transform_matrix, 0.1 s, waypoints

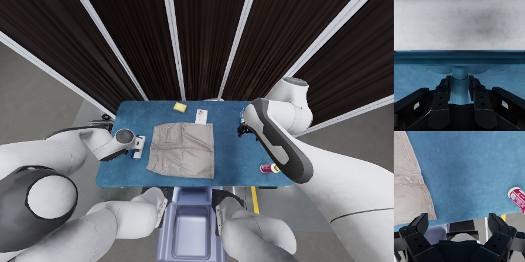R 400 -266 288, -26 2 -97, -10 -99 0, 85. L 315 485 82, 1 46 -89, -100 -2 -3, 25. Camera 190 -3 874, 35 3 -94, 11 -99 1
right matrix: 0.961 -0.102 -0.256 0.400 -0.099 -0.995 0.022 -0.266 -0.257 0.005 -0.966 0.288; gripper: 0.085
left matrix: 0.033 -0.999 0.015 0.315 -0.885 -0.022 0.464 0.485 -0.464 -0.029 -0.886 0.082; gripper: 0.025

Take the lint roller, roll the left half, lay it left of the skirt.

right matrix: 0.959 -0.102 -0.263 0.400 -0.099 -0.995 0.024 -0.265 -0.264 0.003 -0.964 0.287
left matrix: 0.046 -0.999 -0.006 0.313 -0.901 -0.044 0.432 0.505 -0.431 -0.014 -0.902 0.057; gripper: 0.000
